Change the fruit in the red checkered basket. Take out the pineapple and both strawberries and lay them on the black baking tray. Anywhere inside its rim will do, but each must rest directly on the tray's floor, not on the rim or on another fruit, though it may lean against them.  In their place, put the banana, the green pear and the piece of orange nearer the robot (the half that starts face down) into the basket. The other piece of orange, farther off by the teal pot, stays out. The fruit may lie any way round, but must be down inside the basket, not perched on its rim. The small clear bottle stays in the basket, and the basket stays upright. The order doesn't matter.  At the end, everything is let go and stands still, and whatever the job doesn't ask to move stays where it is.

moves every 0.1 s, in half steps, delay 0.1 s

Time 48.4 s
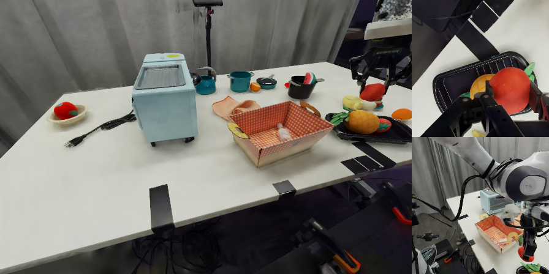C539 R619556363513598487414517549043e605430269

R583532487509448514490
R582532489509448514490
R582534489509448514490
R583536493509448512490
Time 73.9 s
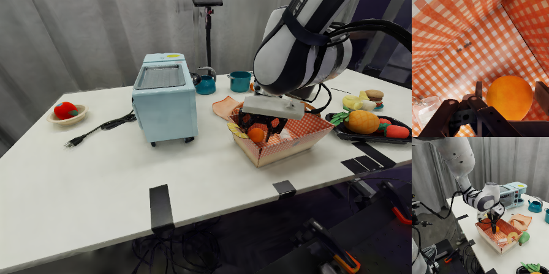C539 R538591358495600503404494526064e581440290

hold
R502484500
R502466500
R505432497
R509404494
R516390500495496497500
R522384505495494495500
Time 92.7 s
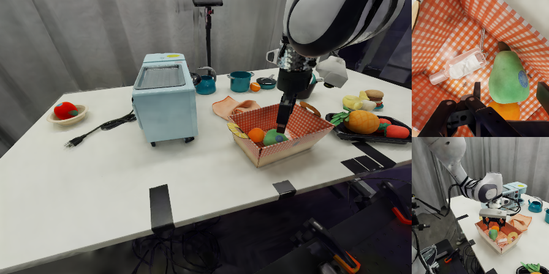C539 R555574353506600496451499413068e593432276

R520404526497504503500
R540430538494506501514
R554448547494508499514
R562468555491508498512
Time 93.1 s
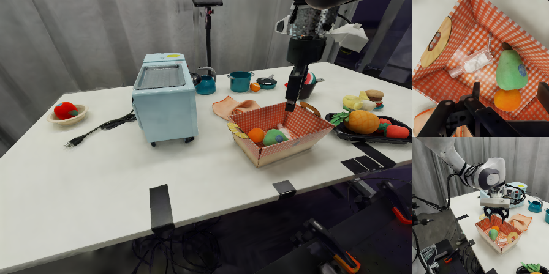C539 R560559357506600496448500415074e597430267

R565480561491508498500
R569492566493508496500
R570502570493506496500
R570512572492506494500
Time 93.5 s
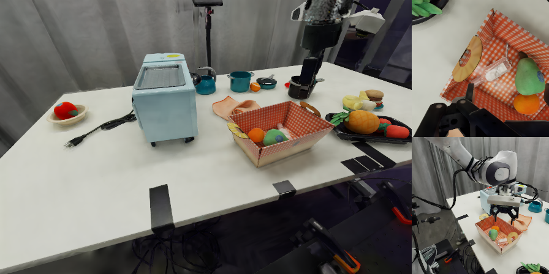C539 R571554363507600494442499418082e598430268

R571518574492506494500
R571522574492506494500
R571526576492506494500
R571528576492506494500
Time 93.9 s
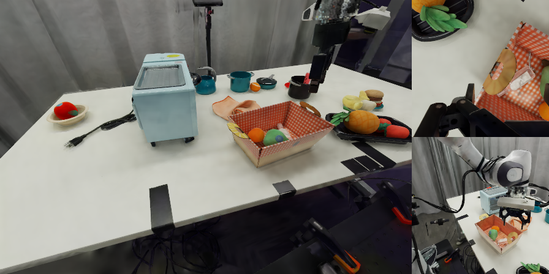C539 R582555371510599492437500422082e599431274

R571532576492506492500
R571532576492506492500
R571534574492506494500
R573534575492508494500
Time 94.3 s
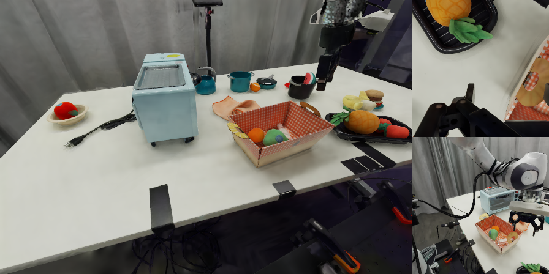C539 R593557379513599490433501426082e599434282

R573536575494508493500
R575536575494506493500
R573536575494506491500
R573536575492506492500
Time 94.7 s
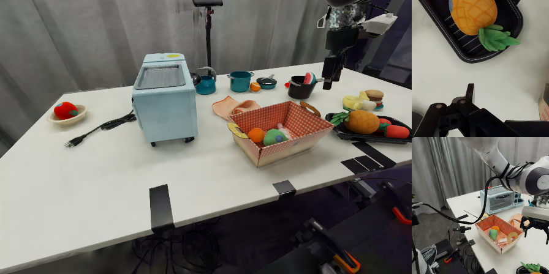C539 R605561387515598488428503430082e599438291

R573536575492506494500
R573538577492506494500
R575538577494506493500
R575538577494506493500
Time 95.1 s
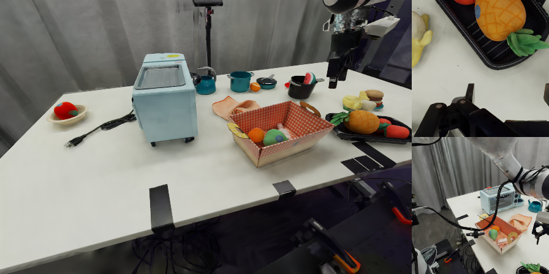C539 R616563396518597486424505435082e600442299

R575538577494506493500
R575538577494506491500
R577538576494506491500
R575538577494506493500
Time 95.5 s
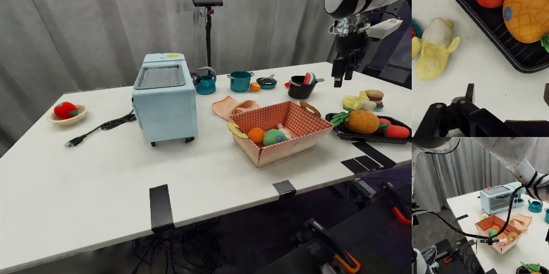C539 R627566404521596484421507439082e602449307

R575538577494506493500
R578536578494506493500
R573536575494506493500
R553534562495504495500
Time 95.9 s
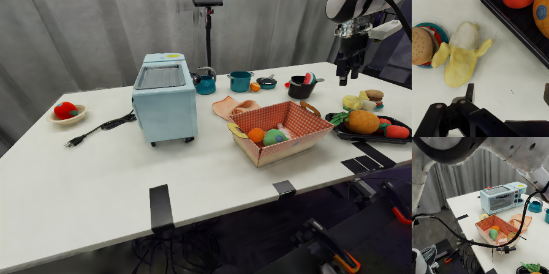C539 R639568412524595482418510444082e604456315

R544534556495502497500
R534532550495500497500
R531528546496500499500
R528526543496500499500
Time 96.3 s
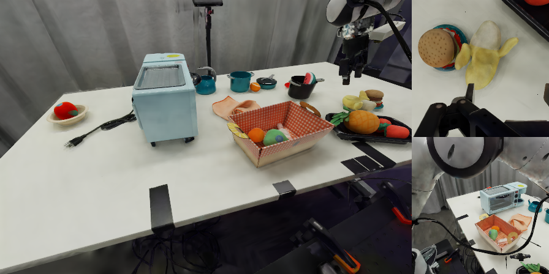C539 R646570418527594481416512447082e606463321

R523526536
R518526533
R515528529496498501500
R513528528
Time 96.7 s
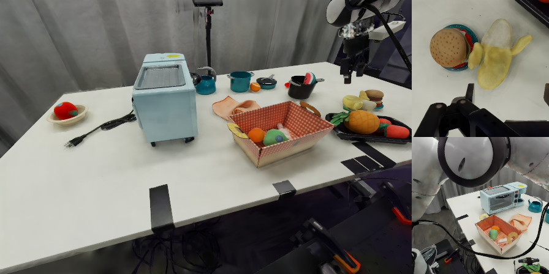C539 R650570421528594480416514448082e607467323

R513528528496498501500
R514528525
R509526522
R505526519
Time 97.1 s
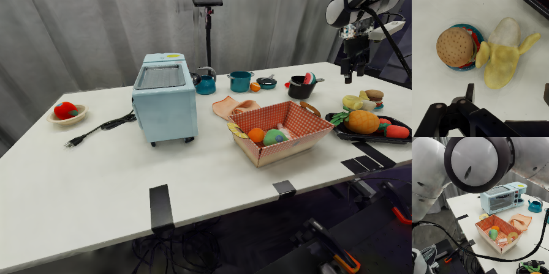C539 R653570423529594479415515449082e608470325

R500524516
R497524513497496505500
R496524511497496505500
R496524511497496505500
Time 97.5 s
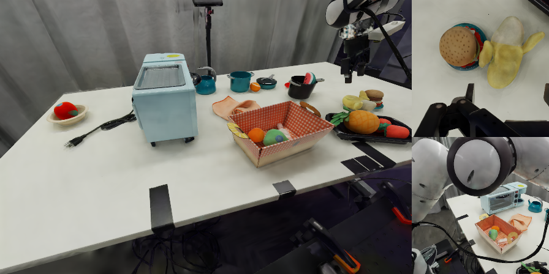C539 R653571424529593479415515449082e609472326

R496522511
R496516509
R496508507
R495500505
